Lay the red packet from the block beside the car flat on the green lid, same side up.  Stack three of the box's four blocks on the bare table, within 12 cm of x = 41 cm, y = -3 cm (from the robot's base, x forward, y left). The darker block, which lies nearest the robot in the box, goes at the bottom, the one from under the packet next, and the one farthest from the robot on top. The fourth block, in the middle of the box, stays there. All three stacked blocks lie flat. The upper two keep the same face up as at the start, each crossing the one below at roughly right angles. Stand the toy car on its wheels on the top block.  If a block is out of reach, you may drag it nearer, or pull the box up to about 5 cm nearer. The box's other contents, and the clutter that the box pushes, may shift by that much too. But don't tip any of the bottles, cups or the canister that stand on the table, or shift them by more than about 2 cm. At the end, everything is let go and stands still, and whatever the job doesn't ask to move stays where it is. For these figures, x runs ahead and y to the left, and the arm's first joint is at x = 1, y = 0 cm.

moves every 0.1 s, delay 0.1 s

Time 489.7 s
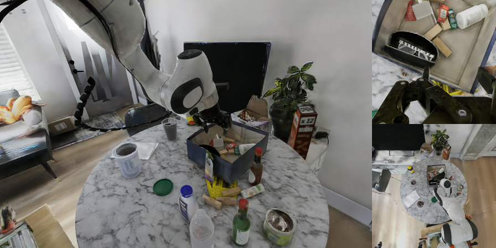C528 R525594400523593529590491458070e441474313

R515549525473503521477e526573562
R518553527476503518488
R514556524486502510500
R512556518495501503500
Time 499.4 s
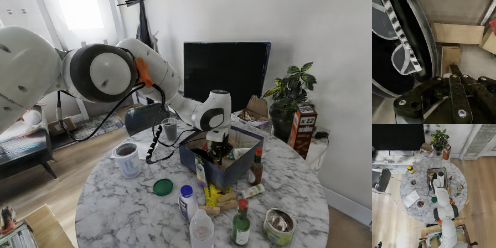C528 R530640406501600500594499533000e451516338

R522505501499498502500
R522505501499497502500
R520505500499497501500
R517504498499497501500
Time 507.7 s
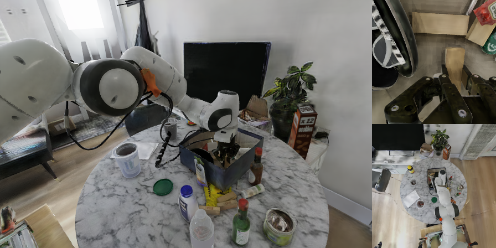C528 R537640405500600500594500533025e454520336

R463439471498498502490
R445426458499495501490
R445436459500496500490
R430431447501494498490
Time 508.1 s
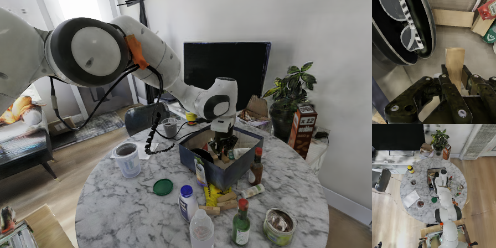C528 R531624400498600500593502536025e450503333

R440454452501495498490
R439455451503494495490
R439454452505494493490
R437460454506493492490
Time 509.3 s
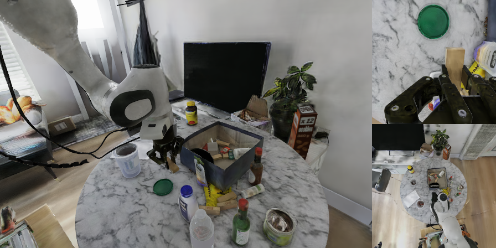C528 R476607366505600506580492559025e418459304

R453554474500494499490
R462559480499496500490
R470563484499498500490
R480559489498500501490
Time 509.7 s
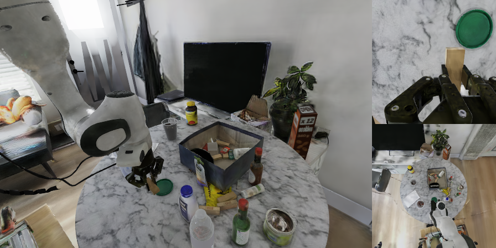C528 R459621356503600504575495566025e419461308

R487554491498502501490
R496542493499503501490
R502532497500504500490
R508526501501504499490
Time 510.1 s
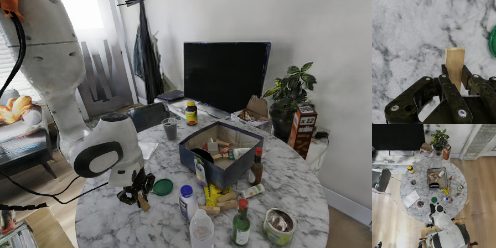C528 R450635351500600500574500568025e425468318

R512525505501504499490
R513523506501503498490
R513522506501503498490
R512519505501503498490
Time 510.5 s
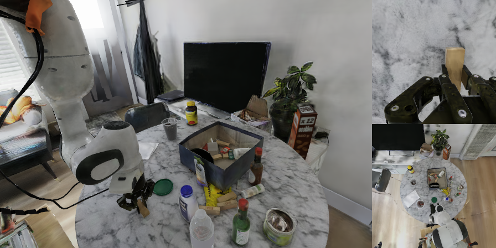C528 R449640350499600499574501567025e429472322

R512516504501503498490
R511511504501503498490
R511507503501503498490
R511505504501503498490
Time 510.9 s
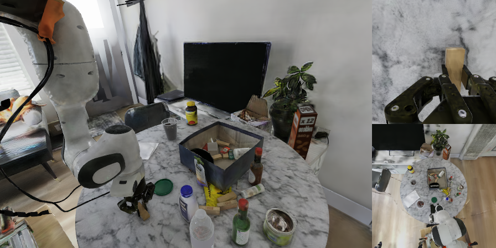C528 R449643349498600499574502567025e431475324

R512505505502503498490
R512505505502503498490
R512505505502503498490
R512505504501503498490
R511505504501503498490
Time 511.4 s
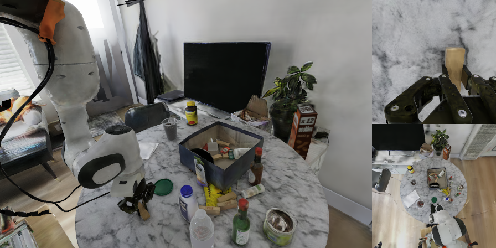C528 R449643350499600499574502567025e431475325

R508504503
R505503501
R503502500
hold
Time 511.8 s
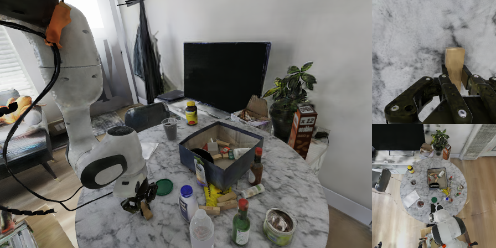C528 R451645351500600500576500565025e432477326

hold
R500498499
R499498499
R499498500
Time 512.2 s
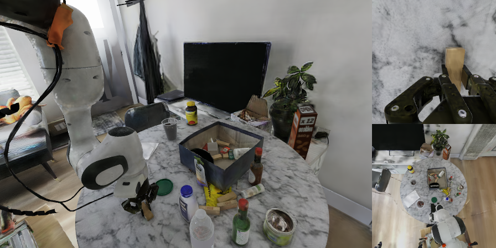C528 R452645351500600500576500565025e432477326

R499498500
R499498500
R499498500
R499498500
R499498500500499500517
R499498500500499500517
R499498500500500500517
R499498500500500500510
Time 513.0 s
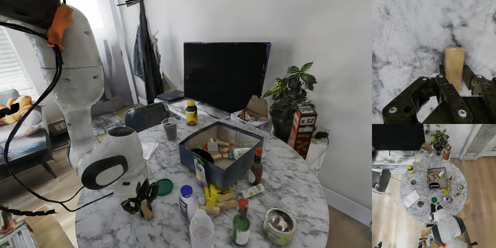C528 R452645351500600500576500565037e432477326

R499498500
R499498500
R499498499
R499498499
R499499498
R499499498
R499500498
R499495499
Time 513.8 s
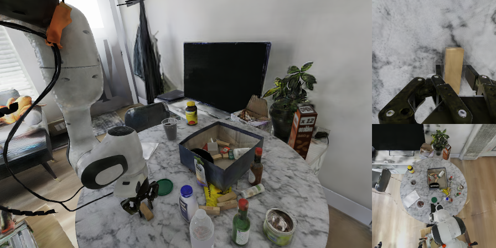C528 R452645351500600500576500565042e432476326

R500489500
R500478499499500501500
R500469499
R504454501498501503500
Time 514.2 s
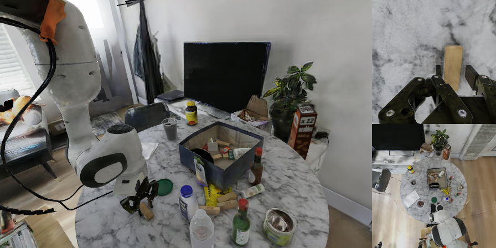C528 R452642351500600500576500565042e430474323

R507442503498503505500
R524439517500507506460
R541440531502511506460
R561449546506515504461
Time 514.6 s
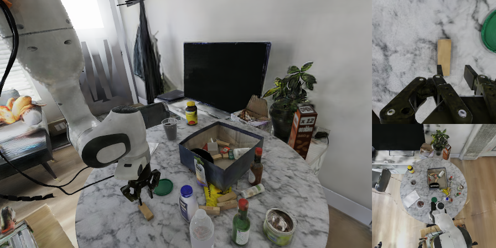C528 R456628353496600498577504563034e423465314

R575459555508519502472
R585472561510522501482
R590482564510524501492
R595491567511526501500
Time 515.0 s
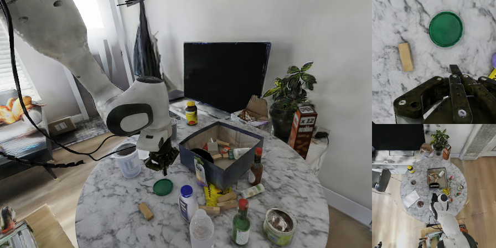C528 R475611368496600509587499550000e422462308

R598499569511527501500
R601506570511528501500
R603511571512528501500
R604518573512527501500
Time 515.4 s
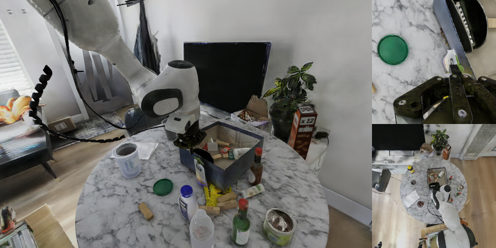C528 R501604386502598522596492526000e430468314

R605523574512527501500e553574548
R604532574512525500500e552586549
R602539574512523499500
R588547567511519498500
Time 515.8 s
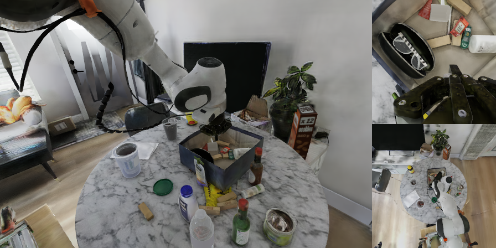C528 R529603405511594532599488500000e441483324

R575552561510515498500
R556555548508511499500
R543555538506509499500
R529552525504506500500
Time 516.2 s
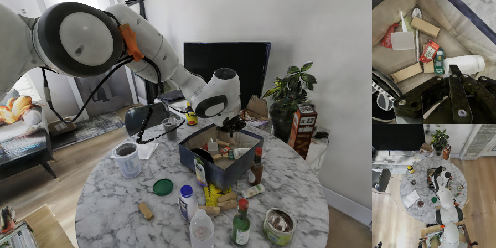C528 R547612421518591538598486487000e450503333

R518548515502505501500
R505539503501503502500
R495532494499502503500
R495524493500502502500
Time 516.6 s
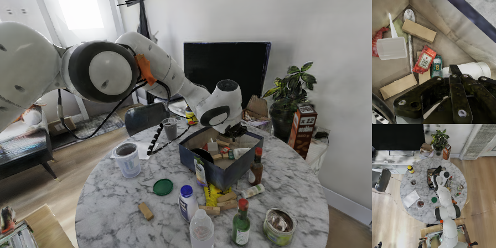C528 R550622424519590539598486485000e453514336

R497518494
R498517494
R499516494
R499516494
R499516495
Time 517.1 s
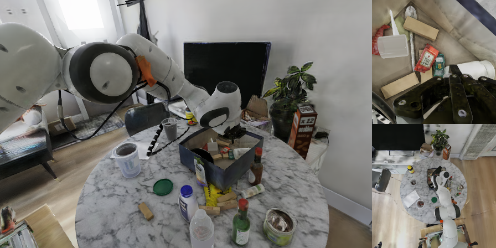C528 R549623424518591538598487485000e453514336

R500515495
R501511497
R501507500
R502502501
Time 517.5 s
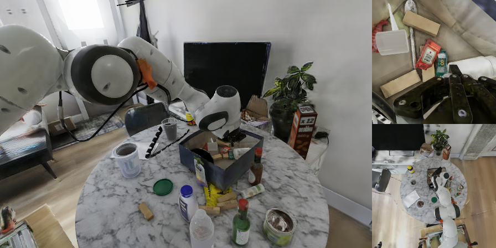C528 R548627422518591538598487483000e453515336

R502499502
R502497502
R502497501
R502497502
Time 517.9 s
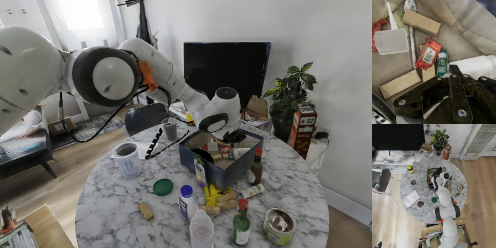C528 R548627422518591538598487483000e454516336

R501498502
R500499502
hold
hold
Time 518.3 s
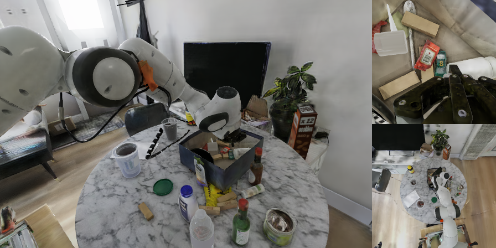C528 R549627423518590539598487483000e454516336

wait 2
R501507507
R502513515
R503518521500501500500
R505522526
R505523525
